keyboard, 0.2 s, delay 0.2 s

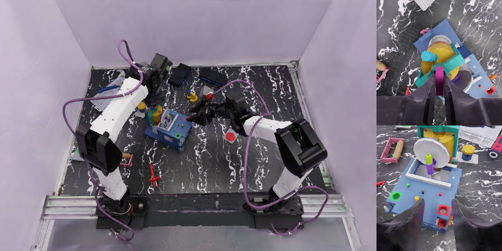R -2 787 505, -98 14 17, 17 1 99, 36. L -150 739 529, -24 86 45, 88 0 47, 9. Camera 962, -1 87 50, 100 1 0

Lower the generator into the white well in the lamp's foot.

L> f3 x9
